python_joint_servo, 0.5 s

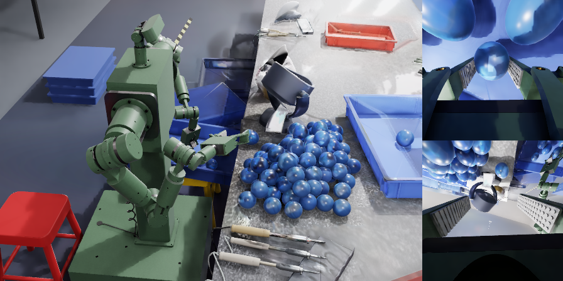R joints 117 -106 72 130 43 -95 -34, 358 -57 193, 34 91 -25, -93 27 -26, 84. L joints -59 -41 143 -119 -4 81 -21, 61 525 -349, -21 25 -95, -71 -70 -3, 54. Camera 410 -1499 1141, -9 82 -56, 99 10 0
right.servo_j([2.045, -1.851, 1.263, 2.261, 0.748, -1.651, -0.590])
right.gripper.move(0.084)
left.servo_j([-1.038, -0.712, 2.503, -2.075, -0.078, 1.417, -0.364])
left.gripper.move(0.054)

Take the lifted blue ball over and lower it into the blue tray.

right.gripper.move(0.085)
left.servo_j([-1.037, -0.701, 2.497, -2.093, -0.091, 1.418, -0.360])
left.gripper.move(0.085)
